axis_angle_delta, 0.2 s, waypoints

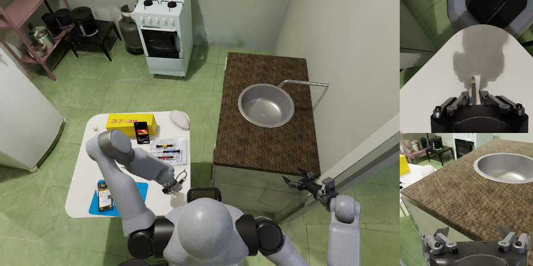R 294 -435 242, 74 34 -58, 41 -91 -1, 90. L 293 173 14, -1 -1 -100, -73 68 0, 19. Camera -110 8 1317, 52 -1 -85, -4 -100 -2

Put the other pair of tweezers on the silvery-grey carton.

left position: 0.1 0.0 -0.3; rotation: 0.06 -0.88 0.46 0.2; gripper: 1.7
